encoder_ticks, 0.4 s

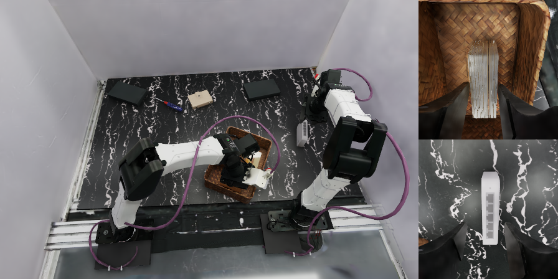R joints -17 98 74 -41 -2 -2, 364 -411 116, 42 -10 -90, -24 -97 0, 45. L joints -68 117 90 -49 16 49, 146 -89 62, -18 -32 -93, -88 47 1, 35. Camera -153 11 868, 51 -2 -86, -6 -100 -1
1858,3161,2890,1581,2024,2023,45,1280,3380,3071,1485,2225,2608,35

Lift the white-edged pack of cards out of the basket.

1858,3161,2889,1581,2024,2023,46,1278,3383,3047,1508,2221,2599,17
